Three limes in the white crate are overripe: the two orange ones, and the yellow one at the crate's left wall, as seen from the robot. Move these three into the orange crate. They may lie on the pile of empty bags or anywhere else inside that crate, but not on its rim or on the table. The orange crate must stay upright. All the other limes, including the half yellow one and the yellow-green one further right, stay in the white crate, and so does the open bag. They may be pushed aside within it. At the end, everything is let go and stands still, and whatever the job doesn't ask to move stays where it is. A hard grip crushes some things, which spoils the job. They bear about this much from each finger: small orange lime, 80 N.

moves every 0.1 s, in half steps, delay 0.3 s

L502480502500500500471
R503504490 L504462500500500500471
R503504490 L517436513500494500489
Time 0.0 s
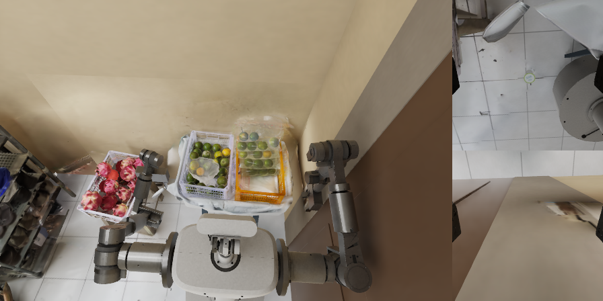C555 R616828391501600504509496599095e602672372 L402831417499600497600501493094e393803364

R504504494 L532414528502490502500
R504504494 L555420551504484502500
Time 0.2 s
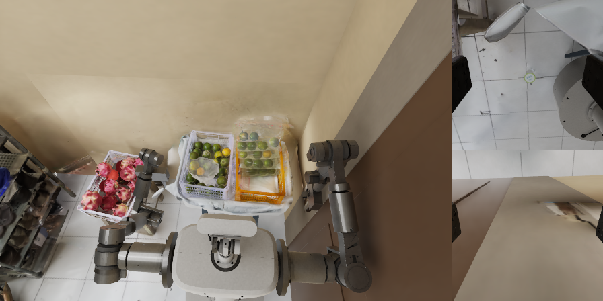C555 R616828391501600504509496599095e602672372 L402828417499600497600501493068e394800367

R502504494 L572434566506478504500
R500502496 L581454573506476504500
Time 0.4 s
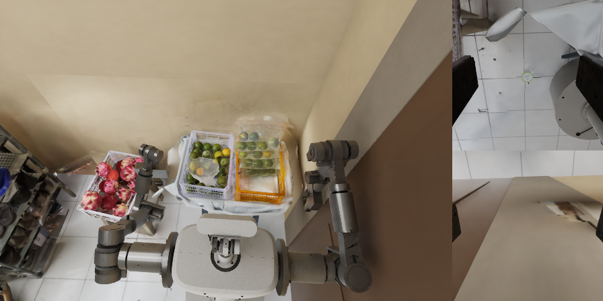C555 R616828391501600504509496599095e602672372 L405818420499600498600501498067e398795372

L585468579506474502500e551440541
L585482581506474502500e544442535
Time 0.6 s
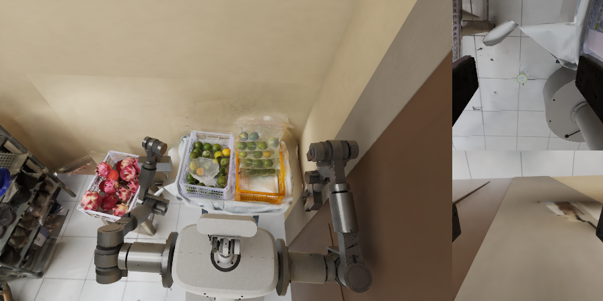C555 R616828391501600504509496599095e602672372 L412811427497600499600503507067e405789378

L587492581506474504500
L589498581508472503500
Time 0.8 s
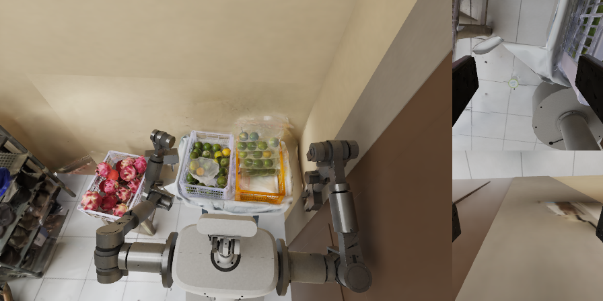C555 R616828391501600504509496599095e602672372 L422807436497600502598503518067e411782383

L589502581508472502500
L577506571506476502500e532434524
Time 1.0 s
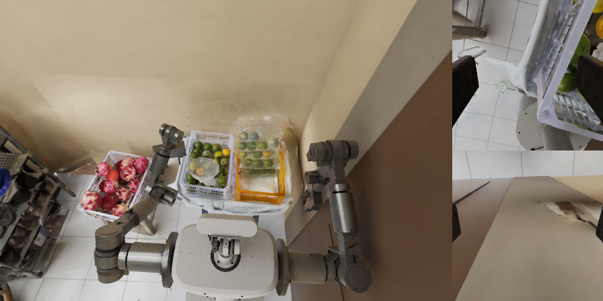C555 R616828391501600504509496599095e602672372 L431806445495600503596504528067e416776386

L570506564506480502500e524432525
L553506549506484500500
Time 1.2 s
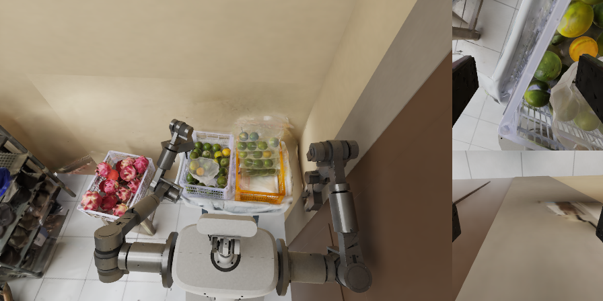C555 R616828391501600504509496599095e602672372 L440806454493600506592504539067e422769389

L540506538504488500500
L525508522502492500500
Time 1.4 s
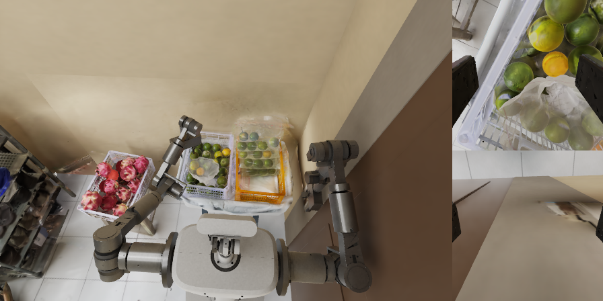C555 R616828391501600504509496599095e602672372 L447807461492599508589503546067e426762391

L517504511
L508506503e488488507
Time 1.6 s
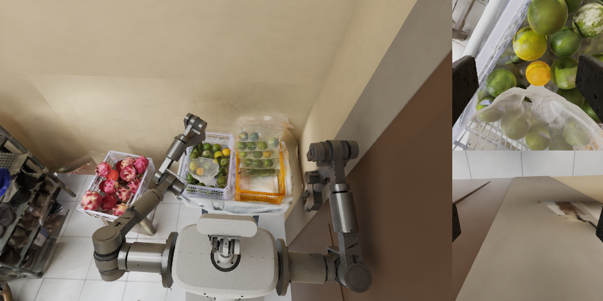C555 R616828391501600504509496599095e602672372 L452807465492599509586502550067e428757392

L502506500e486494507
L498506496
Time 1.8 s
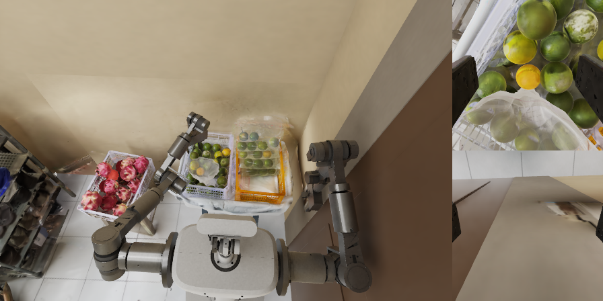C555 R616828391501600504509496599095e602672372 L453807467492599510586502552067e429754393

L500506496
L500506498
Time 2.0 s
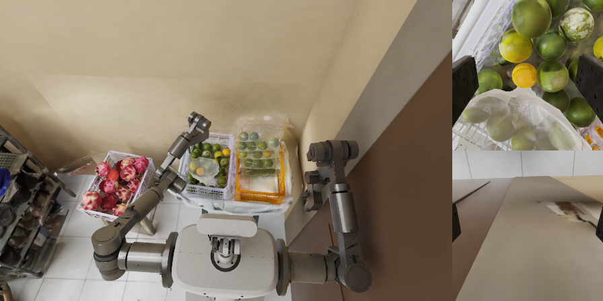C555 R616828391501600504509496599095e602672372 L455807467492599510586502551067e429753394

L500506498
L500504498
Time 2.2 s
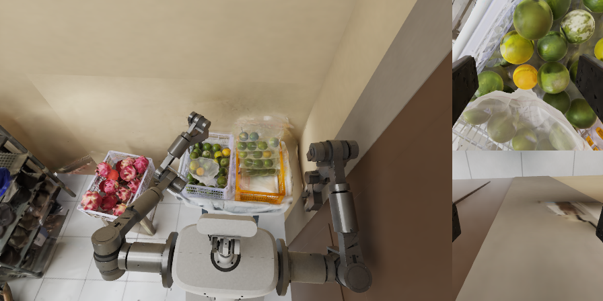C555 R616828391501600504509496599095e602672372 L454807467492599510586502552067e428753394

hold
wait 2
L500524502500498500500
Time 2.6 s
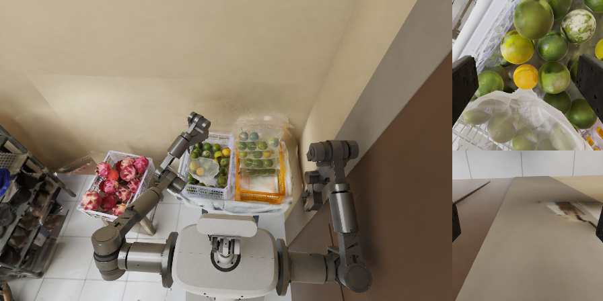C555 R616828391501600504509496599095e602672372 L454808467492599510586502552067e428753394

L500548504500496500500
L498580506
L498604506498496502500
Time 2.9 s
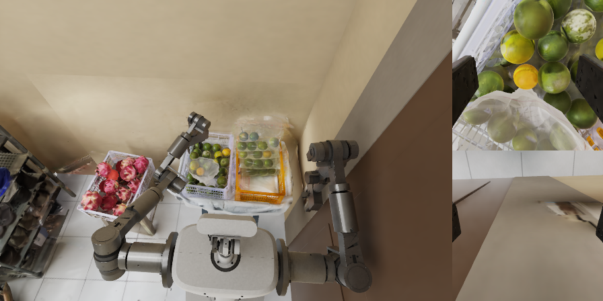C555 R616828391501600504509496599095e602672372 L455809467492599510585501552067e428754393

L500600502496498502500e494510498
L500582502e492502502
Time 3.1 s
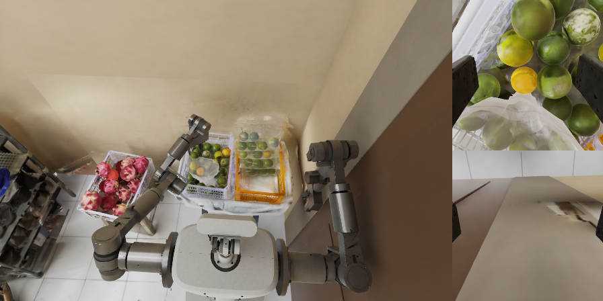C555 R616828391501600504509496599095e602672372 L455817468492599510585501553067e428756393

L498558500
L500538502498502500500
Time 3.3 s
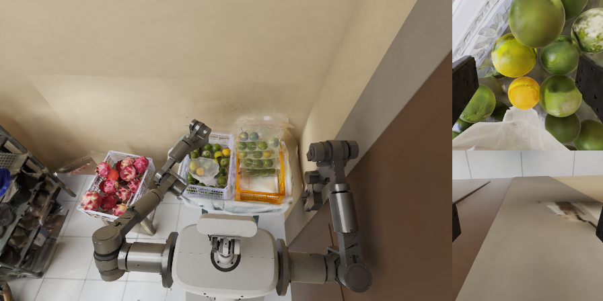C555 R616828391501600504509496599095e602672372 L455829468491599508584503554067e428758392

L500520500
hold
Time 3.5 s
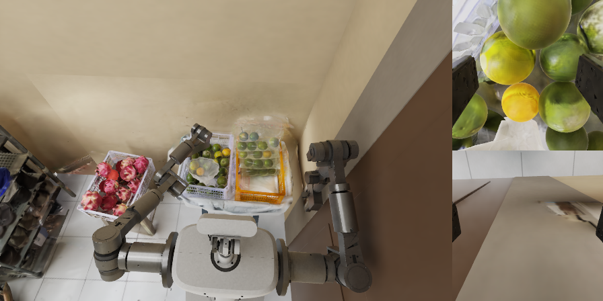C555 R616828391501600504509496599095e602672372 L454835469491599508584503554067e428758392

hold
hold
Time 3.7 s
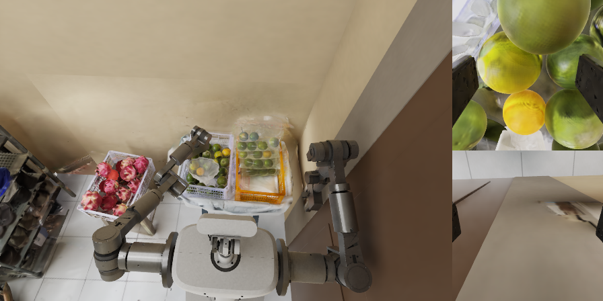C555 R616828391501600504509496599095e602672372 L454838468491599507585504553067e428758392

hold
L496512494498506492500
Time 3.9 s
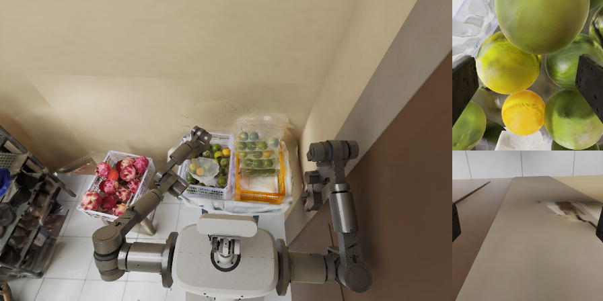C555 R616828391501600504509496599095e602672372 L454838469491599507585504553067e428758392

L491526489493512484500
L489532481496498496500
L491530479500484508500
L497524480505476516500e503530488
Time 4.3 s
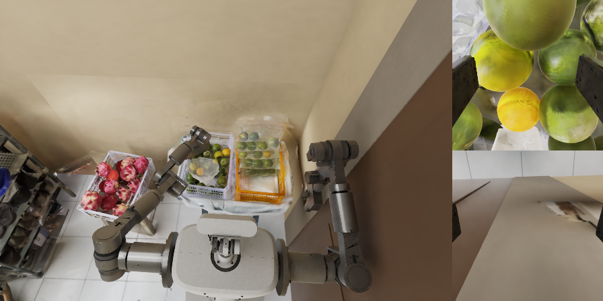C555 R616828391501600504509496599095e602672372 L454840468497600505587500548067e426761392

L499514484509470519500e513516491
L497514484507474516500
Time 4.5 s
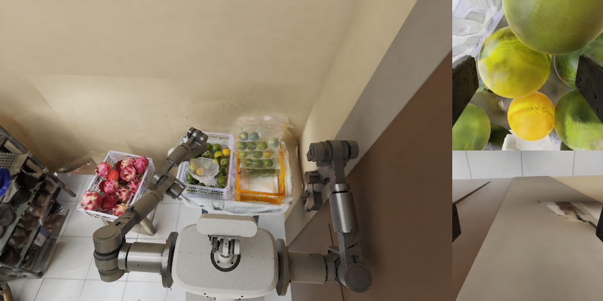C555 R616828391501600504509496599095e602672372 L452843466494600505584502554067e425764391

L493518482503478514500
L491520489501484510500
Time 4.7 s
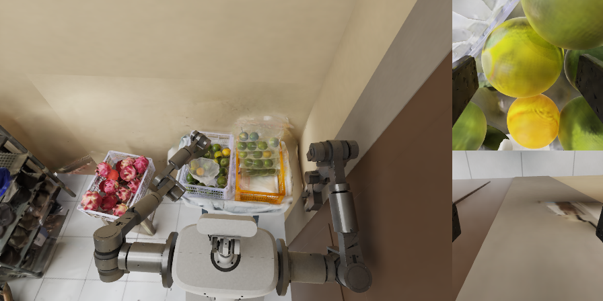C555 R616828391501600504509496599095e602672372 L452845464486599508577506564067e426766390

L494520492500486506500
L494518496500488506500
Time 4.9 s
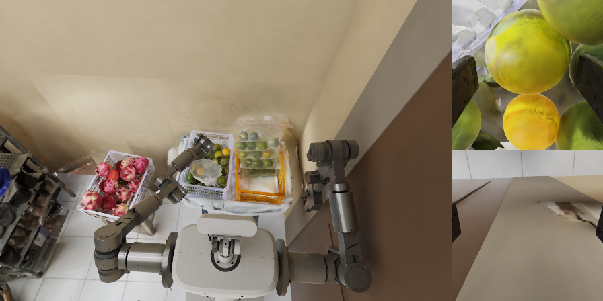C555 R616828391501600504509496599095e602672372 L451847463480598508570509570067e428766389

L496516500500490504500e519464511
L498508502500494502492e509474509
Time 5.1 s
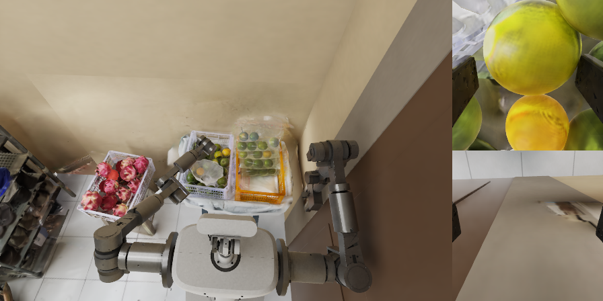C555 R616828391501600504509496599095e602672372 L451849461478597506566511574067e430766389

L498500502500498502492
L500498500500500500484
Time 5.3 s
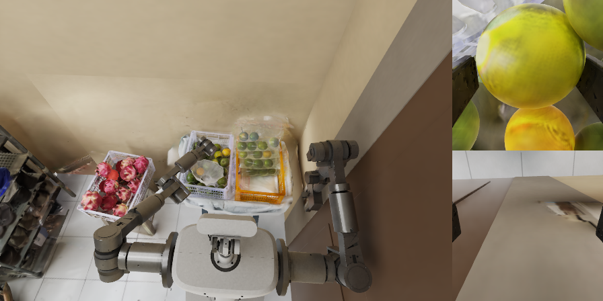C555 R616828391501600504509496599095e602672372 L450851461476597505563512576067e432763389

L500500500500500500492
L500500500500500500492
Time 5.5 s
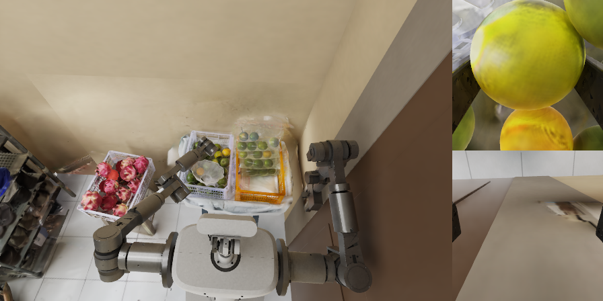C555 R616828391501600504509496599095e602672372 L450851461475597505563512577063e432762390

L502498500500500500492
hold
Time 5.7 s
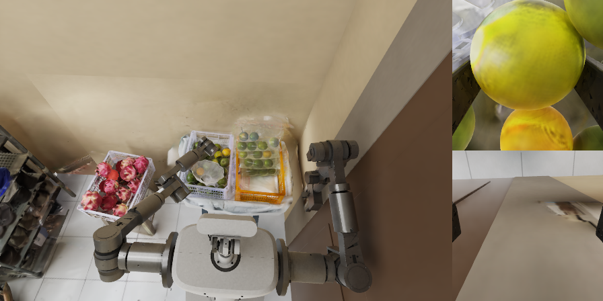C555 R616828391501600504509496599095e602672372 L450851461475597505563512577062e433762390

hold
hold
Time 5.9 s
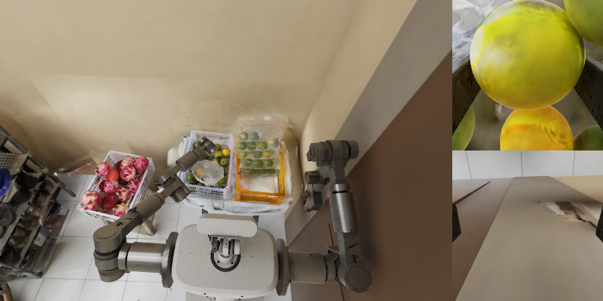C555 R616828391501600504509496599095e602672372 L451851461475597505563512577062e433762390

L502490492
L503480486
L503474488496506494490
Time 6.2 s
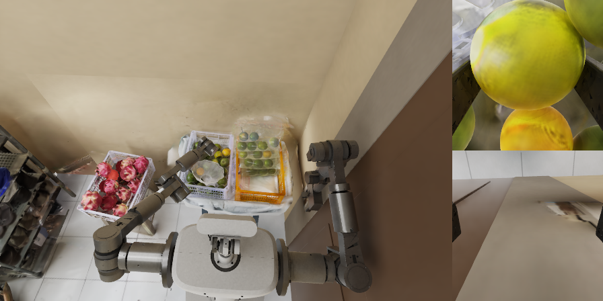C555 R616828391501600504509496599095e602672372 L450851461475597505563512577062e432762390

L504466496491512491490
L508466500484530475490
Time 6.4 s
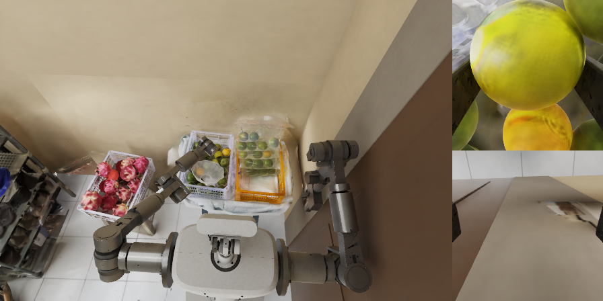C555 R616828391501600504509496599095e602672372 L451849460475597505563512577062e430764390

L514468501477548459490e444466528
L520464507481550459490e454452529
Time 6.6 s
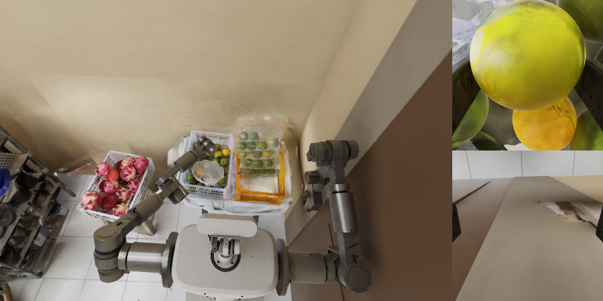C555 R616828391501600504509496599095e602672372 L451846459479598503567512573062e427765390

L529452512488548461490
L540432526500542474490
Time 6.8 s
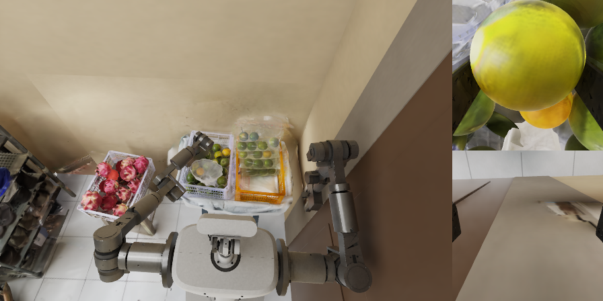C555 R616828391501600504509496599095e602672372 L453842458494600497581507558062e423762392

L548414537511532485490
L560406538518526497490
